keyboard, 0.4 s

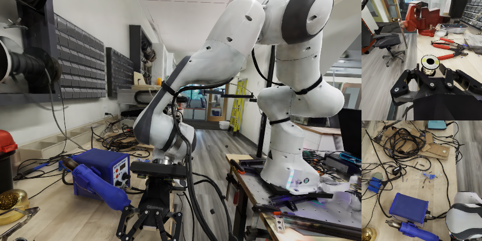R -57 331 216, -7 50 -87, -100 -1 8, 69. Camera 361, 1 19 98, 100 -5 0

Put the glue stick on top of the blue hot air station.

> d2 r50 w33 x1
